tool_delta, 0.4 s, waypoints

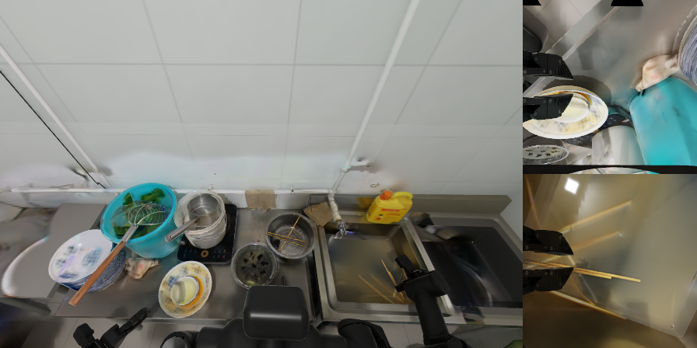R 720 1221 339, 5 99 15, 93 -10 36, 21. L -481 1038 188, 25 70 67, 56 -67 48, 25. Camera 1163, 0 73 68, 100 0 0

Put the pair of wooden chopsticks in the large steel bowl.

R598536520490531522501 L500500500500500500501
